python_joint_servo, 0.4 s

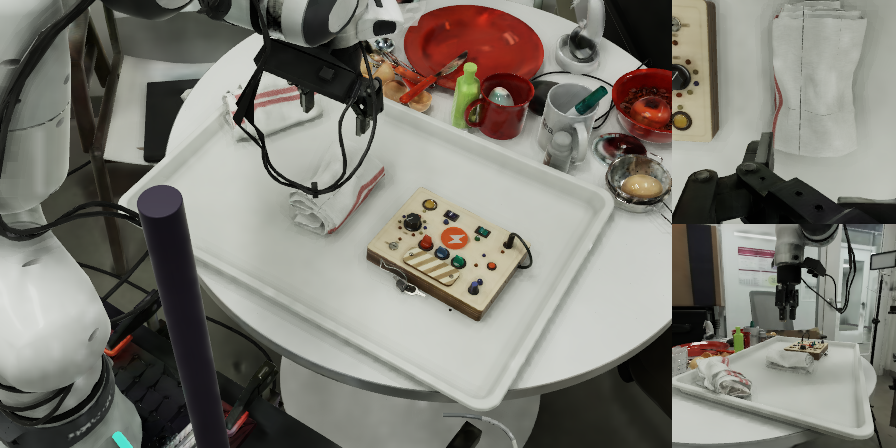R joints -16 15 16 -129 -8 144 6, 546 7 163, 1 0 -100, -2 100 0, 83. Camera -223 -510 1024, 54 36 -76, 56 -83 0
arm.servo_j([-0.274, 0.265, 0.280, -2.248, -0.147, 2.518, 0.098])
arm.gripper.move(0.083)

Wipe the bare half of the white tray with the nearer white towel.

arm.servo_j([-0.274, 0.276, 0.279, -2.241, -0.147, 2.519, 0.098])
arm.gripper.move(0.084)
